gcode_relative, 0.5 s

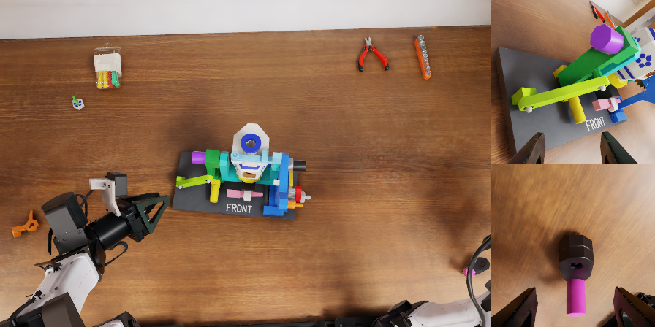R 128 -476 61, -8 16 -98, -91 -41 1, 53. L 274 194 101, 58 -74 -33, -40 -61 68, 38. Camera 33 35 906, 36 -2 -93, -4 -100 1

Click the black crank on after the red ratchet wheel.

T1 G91 G1 X-1.0 Y1.0 Z-11.6 A-0.2 B-0.7 C-0.4 S52.6
T2 G91 G1 X0.0 Y0.0 Z0.0 A0.0 B0.0 C0.0 S38.3
